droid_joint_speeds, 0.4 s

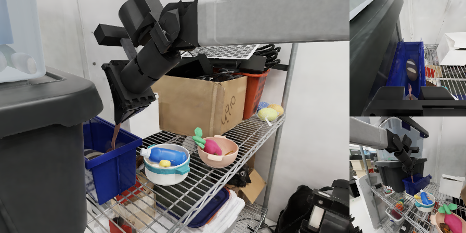R joints 6 135 132 -34 -4 3, 618 74 191, 79 14 -60, 12 -99 -9, 3. Camera 241 291 358, 65 -67 -36, -72 -70 0

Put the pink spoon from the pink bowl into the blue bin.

[0.00, 0.10, 0.05, 0.00, -0.01, 0.00, 1.00]
